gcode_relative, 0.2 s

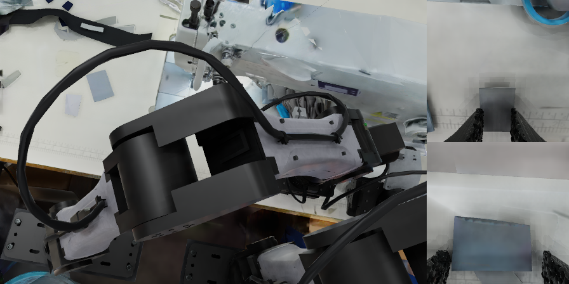R 176 -342 14, 37 2 -93, 3 -100 0, 71. L 167 -190 18, 0 0 -100, 2 -100 0, 23. Camera -3 -2 708, 30 -7 -95, 17 -98 12

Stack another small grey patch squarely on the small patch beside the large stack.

T2 G91 G1 X-0.3 Y-0.2 Z-0.2 A0.0 B0.0 C0.0 S21.5
